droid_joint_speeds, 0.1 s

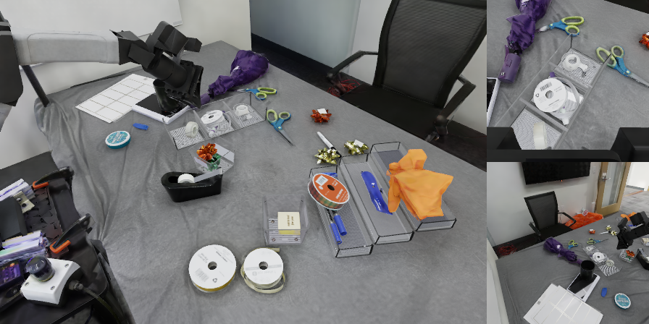R joints -2 132 117 -33 -14 -20, 580 4 153, 65 22 -73, 37 -93 5, 35. Camera 265 -733 624, 40 63 -67, 81 -58 -6

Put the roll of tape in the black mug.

[0.15, 0.04, -0.13, -0.05, -0.05, -0.05, 0.52]
